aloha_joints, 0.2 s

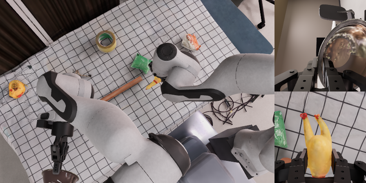R joints 17 14 12 -130 -7 144 57, 470 4 99, 1 -2 -100, -93 -38 0, 33. L joints -13 15 26 -121 50 62 -97, 281 520 337, -87 50 0, -1 0 -100, 8. Camera 227 242 1184, 20 -10 -97, -44 -90 0
[-0.230, 0.259, 0.460, -2.119, 0.865, 1.079, -1.699, 0.10, 0.297, 0.248, 0.202, -2.275, -0.125, 2.515, 0.996, 0.38]

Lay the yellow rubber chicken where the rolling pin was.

[-0.230, 0.259, 0.460, -2.119, 0.865, 1.079, -1.699, 0.00, 0.280, 0.300, 0.184, -2.290, -0.108, 2.582, 0.975, 0.00]
